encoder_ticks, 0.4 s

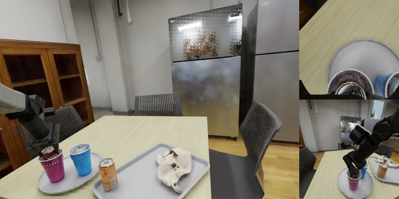R joints 27 117 86 -25 0 0, 430 220 132, 50 26 -82, 46 -89 0, 55. Camera -37 -338 453, 94 23 -23, 21 -97 -11
2356,3381,3032,1766,2046,2044,55

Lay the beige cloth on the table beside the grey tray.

2355,3391,3045,1760,2044,2044,70
